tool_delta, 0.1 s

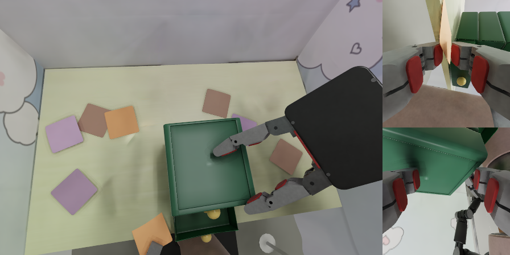R 139 383 4, -58 75 -33, 44 -6 -90, 106. L -29 622 -183, 41 24 88, 10 -97 22, 22. Camera 629, 11 95 28, 99 -12 0

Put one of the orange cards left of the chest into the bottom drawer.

R500500500500500500499 L500500500500500500486
